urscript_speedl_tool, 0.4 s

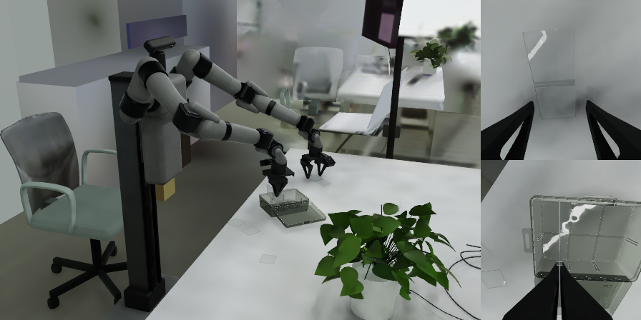R 134 750 1690, -4 100 8, 90 0 43, 1. L 320 807 2022, -2 100 0, -86 -1 -51, 64. Camera 829, 0 34 94, 100 0 0

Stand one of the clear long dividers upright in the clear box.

speedl(in_tool([0.001, 0.010, -0.005, -0.02, -0.02, 0.02]), a=5) # right
rq_move(255) # right
speedl(in_tool([0.001, -0.001, -0.001, 0.00, 0.00, -0.01]), a=5) # left
rq_move(69) # left
